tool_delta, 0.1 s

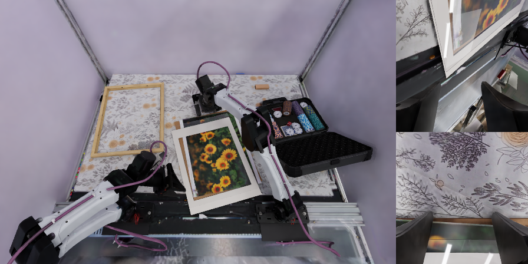R 31 837 617, -12 88 46, 96 0 26, 77. L -90 782 196, 74 67 9, 65 -74 17, 53. Camera 854, -1 86 51, 100 2 0

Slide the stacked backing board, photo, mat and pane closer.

R454495502499487497499 L500500500500500500499
